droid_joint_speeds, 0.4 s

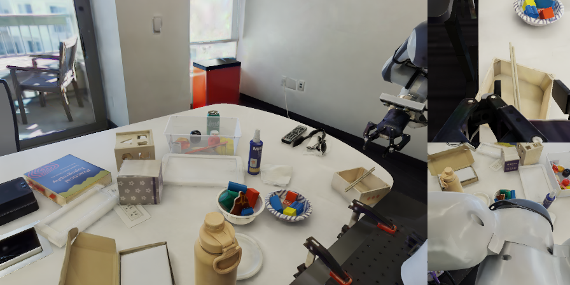R joints -57 67 -15 -61 31 79 14, 309 -464 165, 3 77 -64, 100 -3 0, 62. Camera 40 528 644, 66 -59 -48, -66 -75 3

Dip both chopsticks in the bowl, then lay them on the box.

[0.00, -0.01, 0.01, -0.01, 0.00, 0.00, 0.00, 0.29]
